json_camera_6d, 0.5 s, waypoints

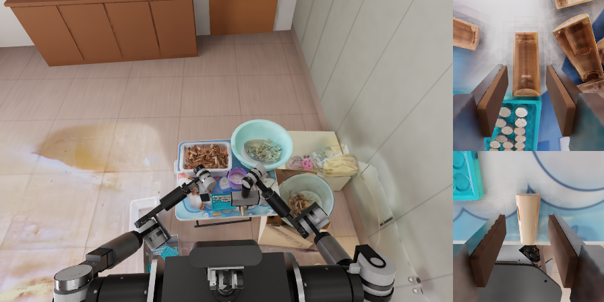R 91 308 1393, -1 57 82, 100 -5 4, 30. L -110 252 1449, 6 56 83, -11 -82 56, 28. Camera 1357, 1 -57 -82
{"right": {"position": [0.091, 0.308, 1.393], "rotation": [-0.069, -0.820, 0.568, 0.998, -0.053, 0.044], "gripper": 0.030}, "left": {"position": [-0.110, 0.252, 1.449], "rotation": [-0.992, 0.127, -0.016, -0.114, -0.818, 0.564], "gripper": 0.028}}

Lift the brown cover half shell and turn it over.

{"right": {"position": [0.091, 0.308, 1.393], "rotation": [-0.069, -0.820, 0.568, 0.998, -0.052, 0.045], "gripper": 0.029}, "left": {"position": [-0.109, 0.255, 1.454], "rotation": [-0.992, 0.126, -0.016, -0.113, -0.818, 0.563], "gripper": 0.027}}
